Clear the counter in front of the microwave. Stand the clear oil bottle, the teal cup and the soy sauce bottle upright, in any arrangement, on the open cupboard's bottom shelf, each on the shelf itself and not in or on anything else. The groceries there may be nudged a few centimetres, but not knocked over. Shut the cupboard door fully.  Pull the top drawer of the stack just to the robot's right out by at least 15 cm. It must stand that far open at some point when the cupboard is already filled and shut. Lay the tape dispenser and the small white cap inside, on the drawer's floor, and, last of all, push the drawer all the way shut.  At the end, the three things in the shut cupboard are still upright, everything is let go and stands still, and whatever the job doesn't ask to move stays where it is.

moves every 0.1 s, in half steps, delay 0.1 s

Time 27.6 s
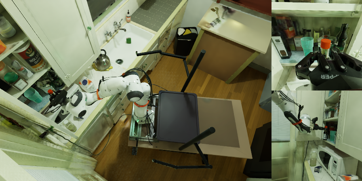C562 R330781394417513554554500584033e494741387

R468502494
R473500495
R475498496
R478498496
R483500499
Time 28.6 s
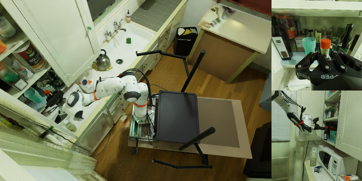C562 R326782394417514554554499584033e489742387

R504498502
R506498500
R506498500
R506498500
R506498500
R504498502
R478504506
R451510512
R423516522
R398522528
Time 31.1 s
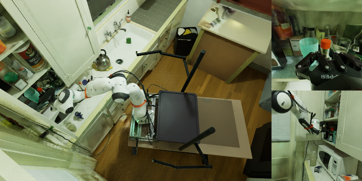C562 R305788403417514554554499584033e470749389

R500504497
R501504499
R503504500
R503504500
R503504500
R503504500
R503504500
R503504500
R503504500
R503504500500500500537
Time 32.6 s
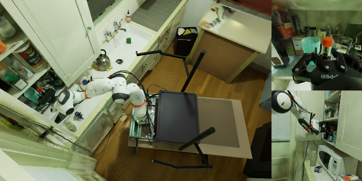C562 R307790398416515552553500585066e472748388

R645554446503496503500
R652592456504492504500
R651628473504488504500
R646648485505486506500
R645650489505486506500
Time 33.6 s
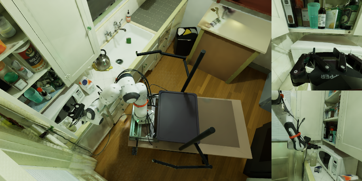C562 R351838380407510535536500593070e484744383

R546602363504480510500
R529598363504482510500
R518580389502486509500
R508564414503490506500
R496534452503496506500
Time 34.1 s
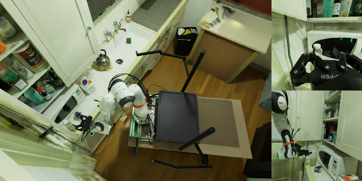C562 R359858355403506523523500597070e474749376

R490510477
R489496494
R492490497
R494488500
R496492498
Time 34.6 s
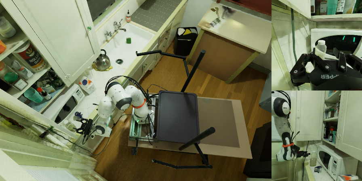C562 R358858353403504523523500597070e470751374

R499496499
hold
R500502503
R500502506
R500502506
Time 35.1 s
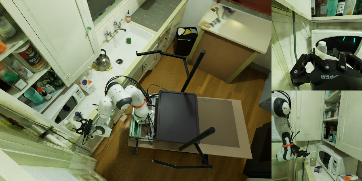C562 R358858352403503523523500597070e469751374

R500502503
hold
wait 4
R478500506
R457500512
R431502520
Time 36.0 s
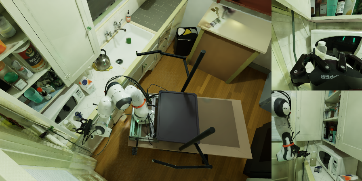C562 R357857353403503524524500597070e468752375

R414508522
R410514520
R410518517500496494500
R423518511500496494500
R437516506500496494500
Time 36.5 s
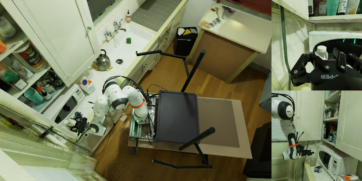C562 R341857358403501526526500597070e462755376

R459514500499496496500
R476512495499494496500
R487510495500494494500
R493510495500494494500
R494508497500494494500
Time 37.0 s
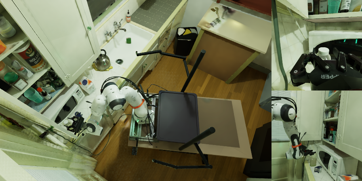C562 R338858358403502526526500597070e459757377

R496506498502494496500
R496504498
hold
hold
R502498496
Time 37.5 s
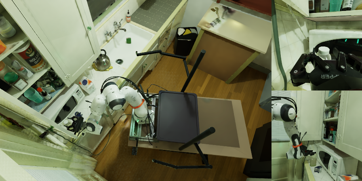C562 R337859358403504523523499597070e459757377

R503498497
R503498497
R503498497
hold
hold
hold
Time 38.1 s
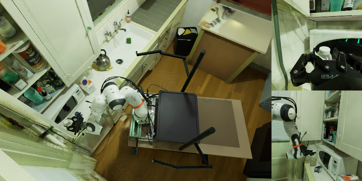C562 R337859358403504523523499597070e459757377

R503498503
R503498503499502501460
R501496501499502501460
R501496501499502501460
R503496503499502501460
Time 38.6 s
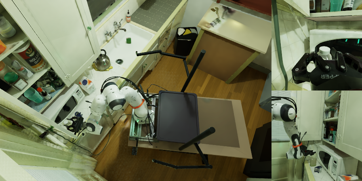C562 R337859358403504523523499597044e459757377

R503496503499502501460
R503496503499502501460
R508476515499502501461
R513458526499502501461
R539430540499498501490
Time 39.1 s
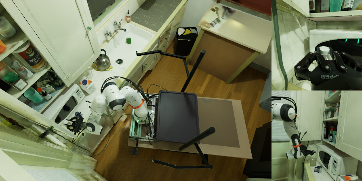C562 R337858359403503523523499597039e462755378

R567410552
R595382557499492499490
R614360556499488499490
R592332541500486500490
R563312527501486501490
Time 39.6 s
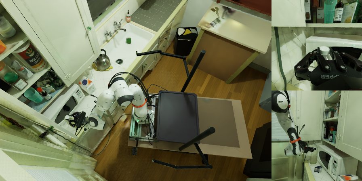C562 R349836366402504520520501598039e483745382

R518304511503486503490
R482306498507486502490
R445318496508486500490
R414330495508486500490
R387346498510488499490
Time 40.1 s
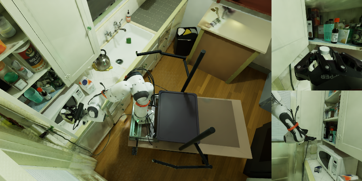C562 R346799366401501513513503599039e501740387

R367360500510488499490
R353370499510488499490
R342376499509488498490
R340388497510488496490
R343396497510488496490
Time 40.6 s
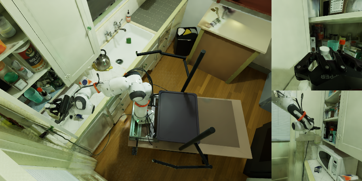C562 R328774365400499507507502600039e495741387

R364420500507492496490
R384442501507494496490
R416474501507496496490
R442494502507496496490
R460508504504498496490
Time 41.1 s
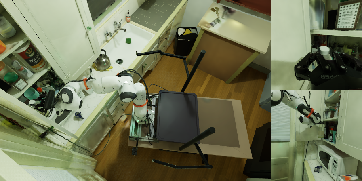C562 R313760364400499503503500600039e482744387

R471510507504500496490
R477510510
R478510512506500497490
R480510510
R486508505
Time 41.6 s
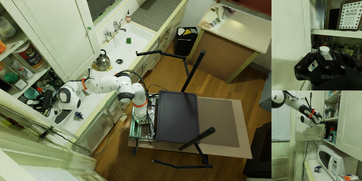C562 R310761365400501503503499600039e478745387

R492504500
R497500494
R503498494
R504496496
R506498500
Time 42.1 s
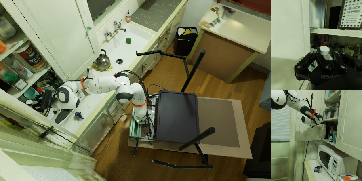C562 R308762365400501502502498600039e476746387

R504498502
R506500503
R504500502
R504500502
R506500500
R506500500
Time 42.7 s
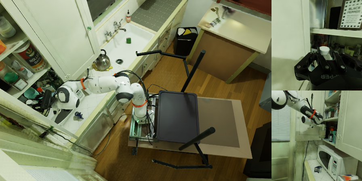C562 R308762365400501502502498600039e475747387

R480502508
R456506514
R420510522
R390518525
R376522524
R372524523
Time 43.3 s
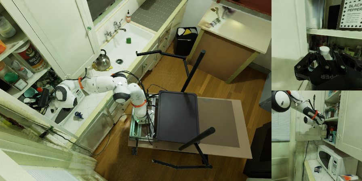C562 R298763370400501503503498600039e466752388

R380522520
R389518518
R413518509
R433520501
R454522494
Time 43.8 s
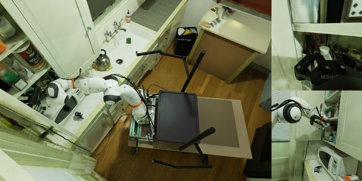C562 R283767375400501503503499600039e452762390

R469522490
R479516489
R486512488
R489508488
R491506490
